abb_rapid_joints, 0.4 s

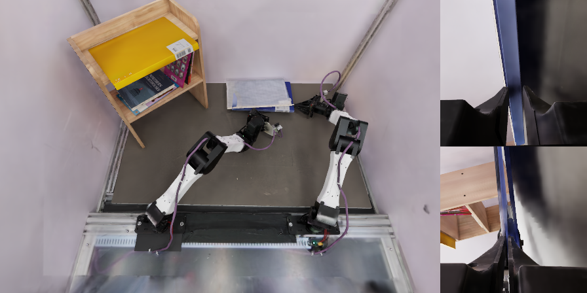R joints -18 151 112 3 -70 63, 575 -318 50, 55 81 -20, -24 -7 -97, 3. L joints -45 151 105 32 -22 80, 542 -106 44, 90 -37 -24, -26 2 -97, 15. Camera -153 45 938, 48 2 -88, 1 -100 -2
T_ROB_R: MoveAbsJ [-18.5,151.4,111.5,3.0,-70.4,62.9], vmax, fine, tool0;
T_ROB_R: g_MoveTo 3.0;
T_ROB_L: MoveAbsJ [-45.4,151.0,104.9,31.5,-22.3,79.7], vmax, fine, tool0;
T_ROB_L: g_MoveTo 15.0;

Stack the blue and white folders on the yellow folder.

T_ROB_R: MoveAbsJ [-18.1,151.5,111.5,2.5,-71.0,63.8], vmax, fine, tool0;
T_ROB_R: g_MoveTo 17.2;
T_ROB_L: MoveAbsJ [-43.8,151.8,103.0,38.8,-21.0,83.9], vmax, fine, tool0;
T_ROB_L: g_MoveTo 0.0;
